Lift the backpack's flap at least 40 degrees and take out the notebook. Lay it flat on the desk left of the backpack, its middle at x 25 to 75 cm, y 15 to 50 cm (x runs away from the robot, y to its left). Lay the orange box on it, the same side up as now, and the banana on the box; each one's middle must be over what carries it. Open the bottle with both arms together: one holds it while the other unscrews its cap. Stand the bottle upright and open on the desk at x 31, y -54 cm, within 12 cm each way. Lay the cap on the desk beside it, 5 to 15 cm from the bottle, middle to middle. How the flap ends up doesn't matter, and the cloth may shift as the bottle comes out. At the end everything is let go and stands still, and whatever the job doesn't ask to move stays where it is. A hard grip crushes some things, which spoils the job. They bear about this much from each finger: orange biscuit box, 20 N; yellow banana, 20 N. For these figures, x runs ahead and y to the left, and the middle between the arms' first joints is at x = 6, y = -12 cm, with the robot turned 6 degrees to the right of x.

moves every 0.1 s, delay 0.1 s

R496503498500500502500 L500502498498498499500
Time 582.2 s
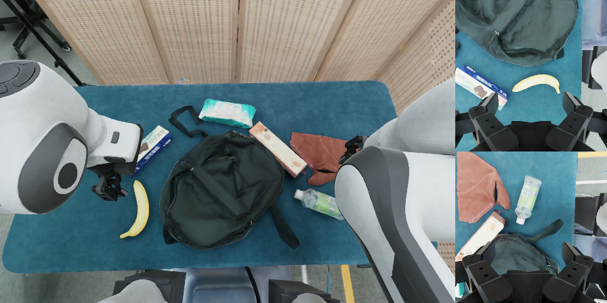C568 R564634287500600500494500400085e555552168 L440640294503600496495497400085e430551178

R493506496500499503500 L501504496497496497500
R483513492500499507484 L502510491493492493500
R473520487500498511484 L503516486489487490500
R465527483501497514474 L504521482486484487500
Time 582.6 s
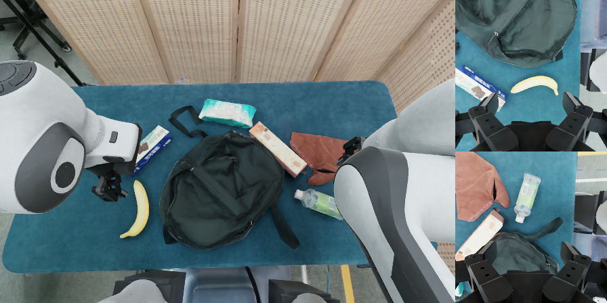C568 R562636286497600499494499400077e556552168 L440640293506600495499495400085e429551178

R462529480502496516483 L504525480484482486500
R462530478503496517474 L505526480483481486500
R462529477503496517480 L505526479482480485500
R461528476503496517476 L505526480482480485500
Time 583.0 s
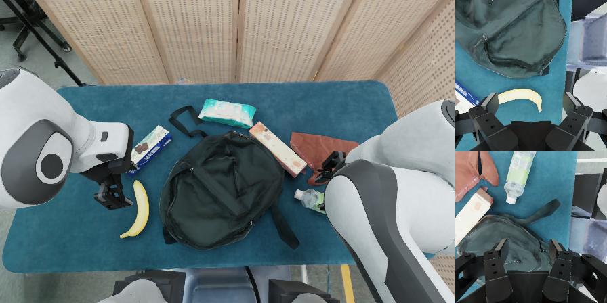C568 R553643283485599497496497400053e558552167 L441645288519597485511483402085e429550181

R461527476504496517486 L505526480482480485500
R461527477504496517474 L505525480482480485500
R461527477504496518483 L506525480482480485500
R462527478504497517475 L506524480482480485500
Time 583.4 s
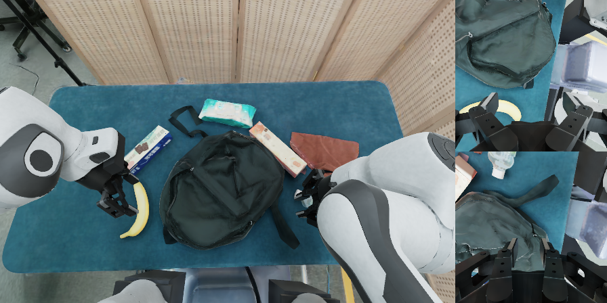C568 R541652276468595497500497400027e563554164 L442652282539589475526463411085e428548187

R463526479503497517481 L506524480482481485500
R469520482503497514486 L506523479482481485500
R476515486503498511495 L506523480482481485500
R485508491503499507500e501505492 L506523480482480485500
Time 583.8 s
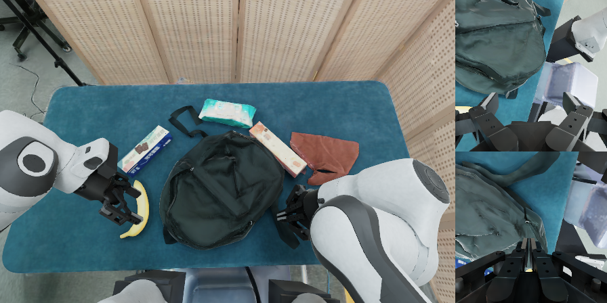C568 R531659271455589496503497400003e568555164 L444659276556577471534446423085e427546194

R491504495503499505500 L506523480482480485500
R495502497503500503500 L506523480482480485500
R497501498503500502500 L506523481482480485500
R498502497 L506522481482481484500
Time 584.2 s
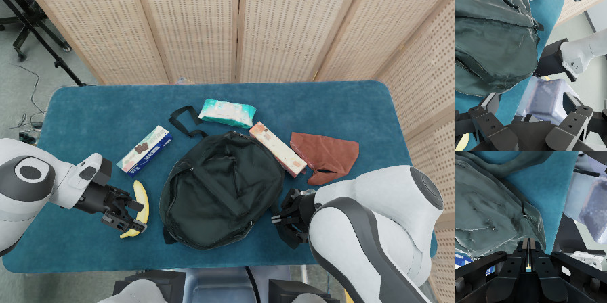C568 R529660269451587496504498400001e568555164 L445665270572564472539430440085e426545201

R499502497 L506522481482481484500
R500502497 L505523481483481484500
R501502497 L505524481484481484500
R500503495 L504524481485481483500
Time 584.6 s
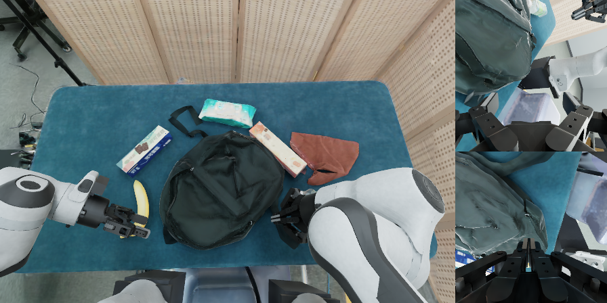C568 R529660270451587498504500400001e567555163 L447670265584549477538416461085e423544212

R499505493 L504524481485481483500
R499507492 L504524482485482484500
R499509492 L503522484486484485500
R499509491497500500499 L502519487489487487500
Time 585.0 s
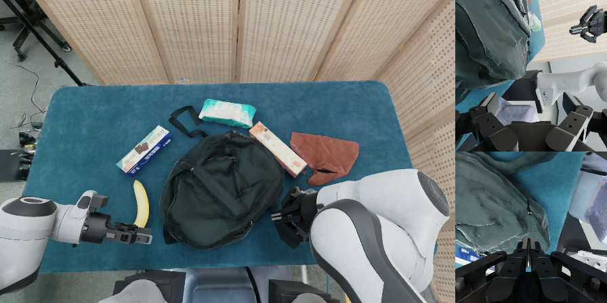C568 R529659271450587500504502400001e566556161 L448676260594533488530407480085e420546227

R500509492497500499499 L501517489491488489500
R500508493 L500514492493489491500
R500508493 L499512494494490492500
R500507494e492498503 L498510496495491492500
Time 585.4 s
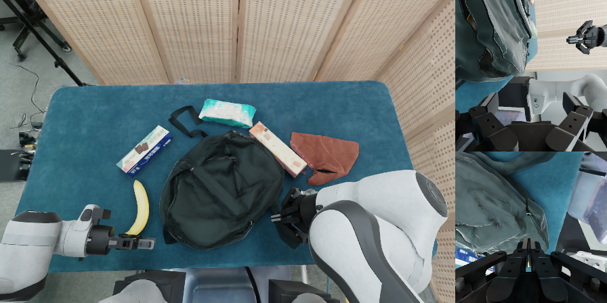C568 R529659270451587500504502400001e566556161 L450680256597524495523403492085e417550240

R500506495e491498503 L498509497496492493500
R500505495 L498509497496492493500
R500504496 L499509496496492493500
R499502497 L499508498497494494500
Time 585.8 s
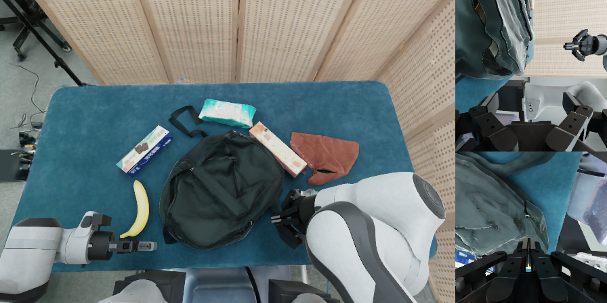C568 R529660269452588499503501400001e564556161 L450682254598519500519402499085e414553246

R499501498 L499506499499496496500
L499505501500497497500
L499503502501498497500
R500498501 L499502503501498497500
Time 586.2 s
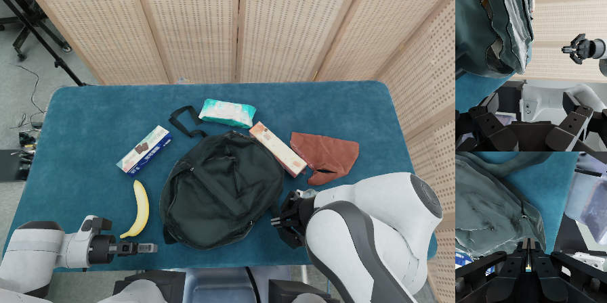C568 R529661268451587498503499400001e564556162 L449683253599516502516401502085e413555251

R500497502 L500502502501498498500
R500497502 L500503501
R500497502 L500502500
R500497503
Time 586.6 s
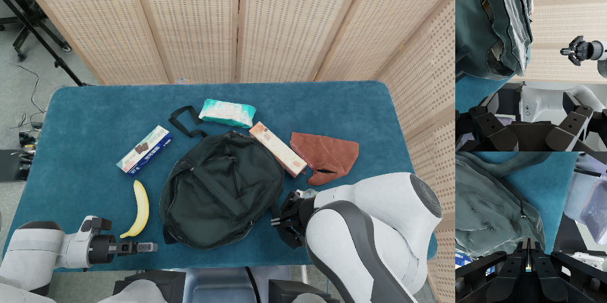C568 R529662268451587497504499400001e564556162 L449683254599515504515401501085e412557252

R500497503
R500497503
R500497503
R500497503
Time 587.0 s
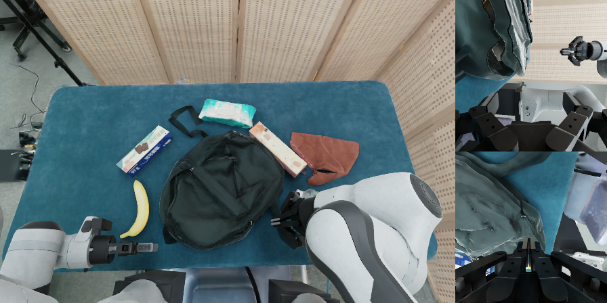C568 R529662268451587497504499400001e564556162 L449684254599514504514401501085e412557253

R500497503
R500497503
R500497503
R500497503
R500497503
R500497503
R500497503
R500497503
R500497503
R500497503
R500497503
R500497503
R500497503
R500497503
R500497503
R500497503
R500497503
R500497503 L508500499
R500497503 L516500499
R500497503 L529501500
R500497503 L540503500
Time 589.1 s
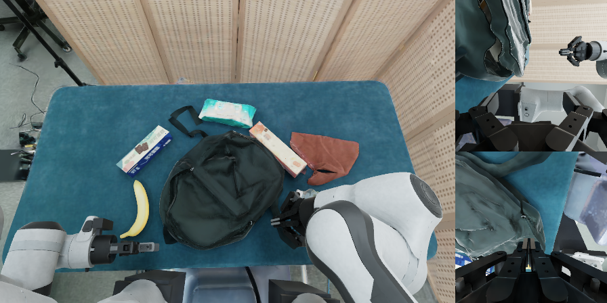C568 R529662268451587497504499400001e564556162 L451683254599513505513401501085e413557253

R500497502 L545505501
R500498502 L546505501
L538505507
Re492500500 L530506512
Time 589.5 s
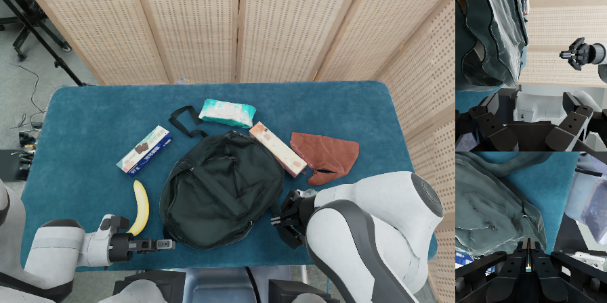C568 R529661269451587498504500400001e564556162 L464683256599512506512401502085e417556253

Re491499500 L523504517
L519503519
L514493516
L509484513
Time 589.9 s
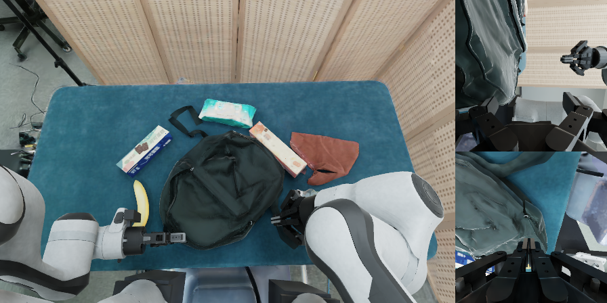C568 R529661269451587499503500400001e562556161 L471682260599512506512401501085e421555253

L507474512
L507467511
L510460511
L513457511
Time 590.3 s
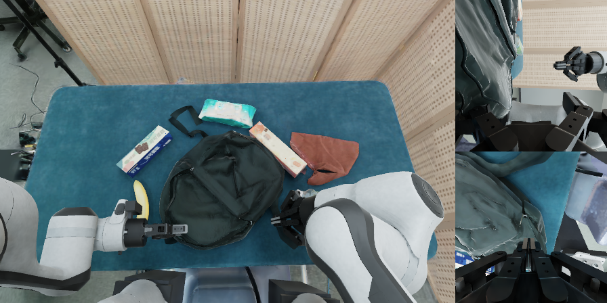C568 R529661269451587498504500400001e562556161 L473676265599512505512401501085e423550243

Re492499501 L512465507
Re491499501 L515467510500501503500
L519468513500501503500
L519473514
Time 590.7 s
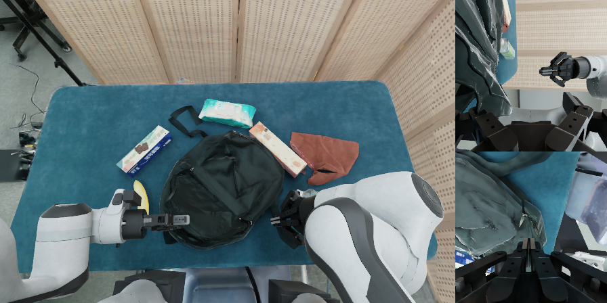C568 R529661269451587498504500400001e560556161 L476664270599512505512401501085e425545224

L523474519
L526475522
L524480521
L526482525
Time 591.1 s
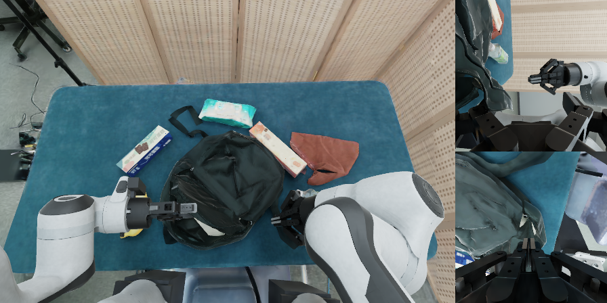C568 R529661269451587498504500400001e559556161 L481656276599513506513401501085e427544213

Re492499501 L528484530
Re491499501 L525488528
L528492531
L531496534
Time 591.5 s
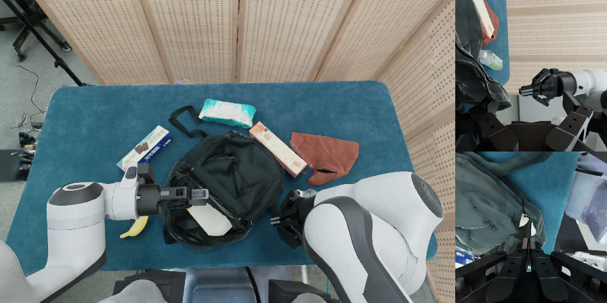C568 R528661269451587498504500400001e558556161 L488650283599513506513401500085e429544210

L528500531
L531507533498502501500
L532513536498502501500
L529515534497502501500
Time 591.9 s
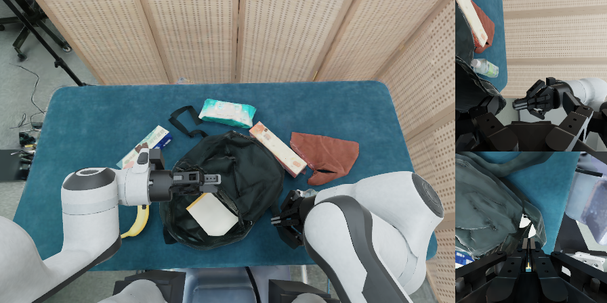C568 R529661269451587498504500400001e557556161 L495647291599513506513401499085e430544213

Re492500501 L532522536498502502500
Re491500500 L533527537
L530527533
L528528530
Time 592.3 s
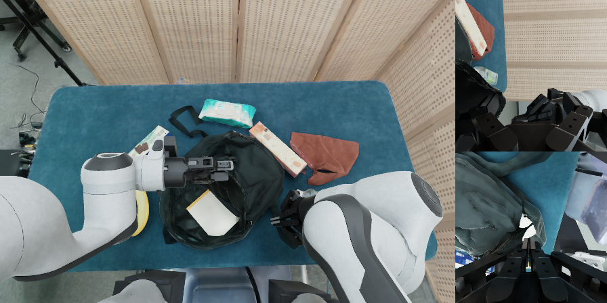C568 R529661269451587498504500400001e556555162 L503649299599513506513401501085e433544224

L526529527
R495501504 L519524520
R490503508 L514520514
R481507518 L509515510
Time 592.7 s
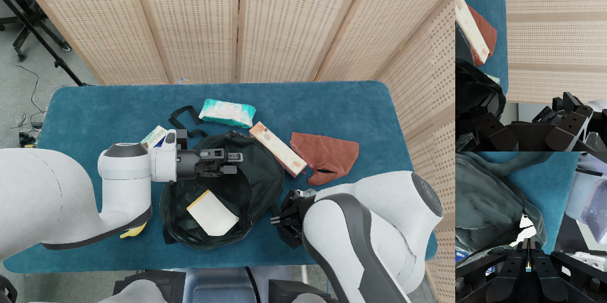C568 R528661269451587498504500400001e555555163 L508654305599514505513401503085e436546233

R473511527e502477547 L507512507
R475512526e501478547 L507510506
R473515529 L507509505
R472516533 L506509505
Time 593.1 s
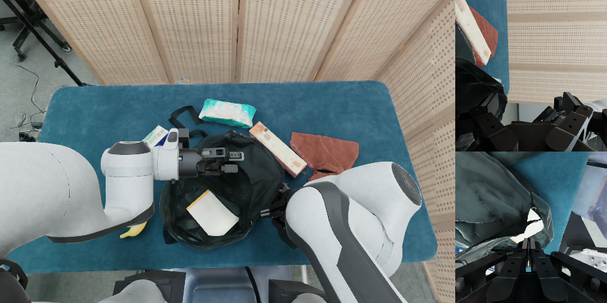C568 R522662275450587499503500400001e555551171 L509655306599514505514401502085e437547236

R475515530 L504507503
R478517532 L500503501500501502500
R482520534 L495498500500501503500
R488522536 L484489496500503509500
